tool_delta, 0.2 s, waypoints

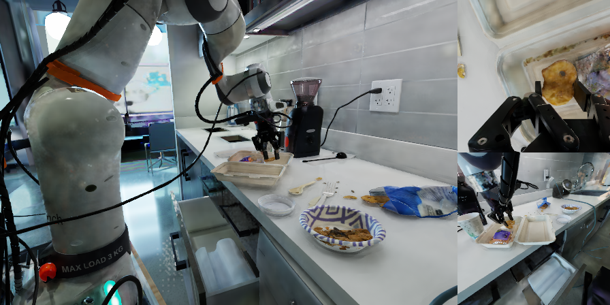R 155 240 882, 17 97 -18, -71 25 66, 43. Camera 290, -1 24 97, 100 4 0

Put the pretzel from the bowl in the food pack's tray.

R488501511502496502499
